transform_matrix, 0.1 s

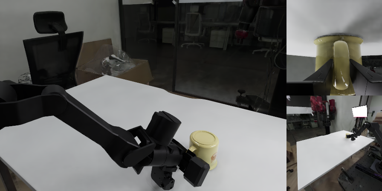R 554 -348 47, 80 -33 -50, 39 92 1, 20. Camera 98 -471 451, 77 48 -42, 52 -85 -2
matrix: -0.459 0.392 0.798 0.554 0.203 0.920 -0.335 -0.348 -0.865 0.008 -0.501 0.047; gripper: 0.020

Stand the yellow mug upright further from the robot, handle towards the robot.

matrix: -0.459 0.392 0.797 0.557 0.202 0.920 -0.336 -0.348 -0.865 0.007 -0.501 0.047; gripper: 0.000
